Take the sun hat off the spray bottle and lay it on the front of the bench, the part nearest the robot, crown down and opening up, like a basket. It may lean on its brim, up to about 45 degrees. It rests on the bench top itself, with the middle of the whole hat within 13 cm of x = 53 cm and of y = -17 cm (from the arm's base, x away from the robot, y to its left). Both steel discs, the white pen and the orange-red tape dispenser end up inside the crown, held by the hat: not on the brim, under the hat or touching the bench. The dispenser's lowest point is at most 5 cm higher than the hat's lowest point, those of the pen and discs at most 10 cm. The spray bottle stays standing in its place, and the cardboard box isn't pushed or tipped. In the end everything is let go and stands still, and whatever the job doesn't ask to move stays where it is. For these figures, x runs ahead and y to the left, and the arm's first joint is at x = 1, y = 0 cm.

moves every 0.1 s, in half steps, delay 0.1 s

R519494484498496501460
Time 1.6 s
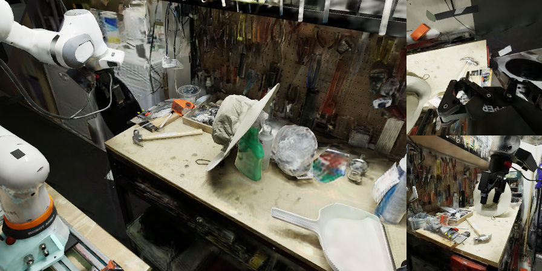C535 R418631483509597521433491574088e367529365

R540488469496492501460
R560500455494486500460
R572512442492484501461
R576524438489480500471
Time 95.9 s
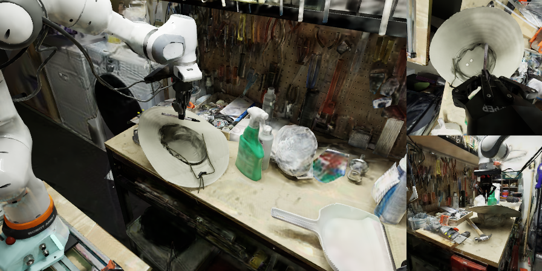C535 R482639466494600499537503593007e400531392

R527582448499562492493
R521588451499560492493
R507592458498560490493
R497590465496558491493
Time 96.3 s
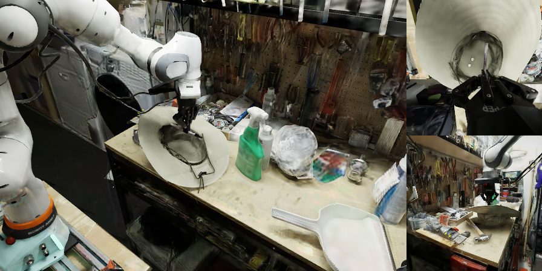C535 R486650460495600501563502578007e403532392

R493568472496544491493
R487556479497538493493
R487546484497534493493
R485542484497532493493
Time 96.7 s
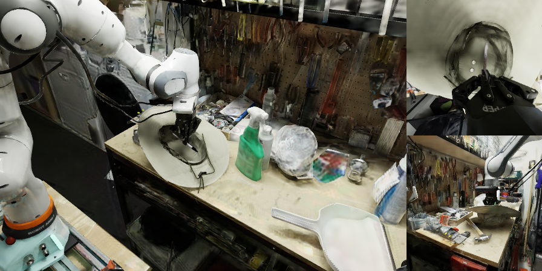C535 R484661457496600501578502562007e406533393

R484538487497528493493
R487530490497520493493
R490526491497518493493
R490522491498516494493
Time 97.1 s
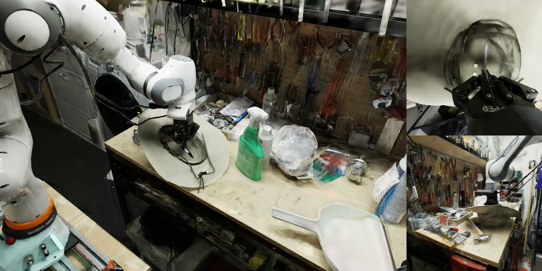C535 R482665457497600501585502553007e407534394

R490522491498516494493
R492522490498514494493
R493520492498514494493
R494518491497512493493
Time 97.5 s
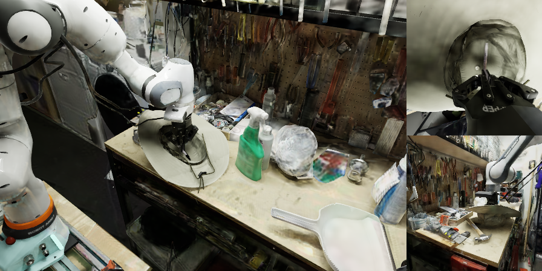C535 R481668457497600501588502547007e408534394

R497514493497510493493
R499512492497506493528
R501510491498504494528
R502508488498504494526
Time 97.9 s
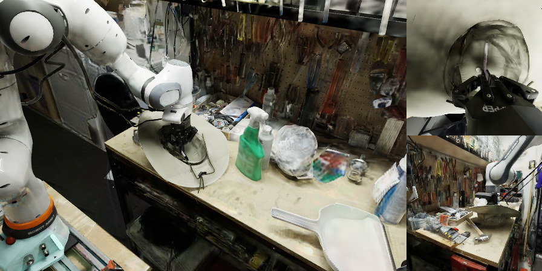C535 R480669457497600501589502545014e408534395

R502506488498504494516
R503506490498504494507
R501506491498504494500
R499506492498504494500
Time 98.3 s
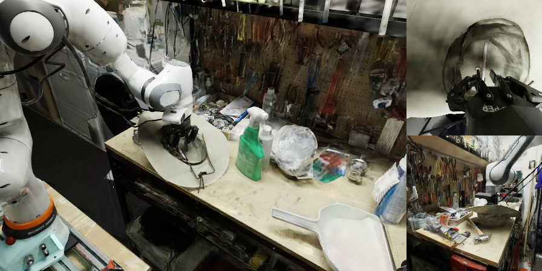C535 R480670457498600501590502544035e408534395

R498504494
R499500496
R499496498
R501494497
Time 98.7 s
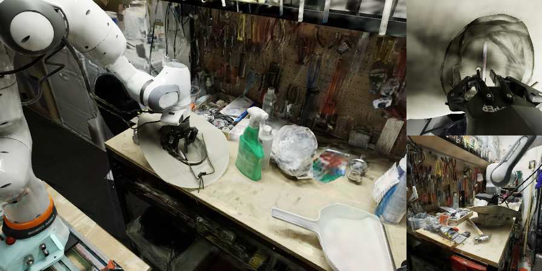C535 R480671456499600500590500543035e408534395

R501494497
R499494498
R499494498
R499496498
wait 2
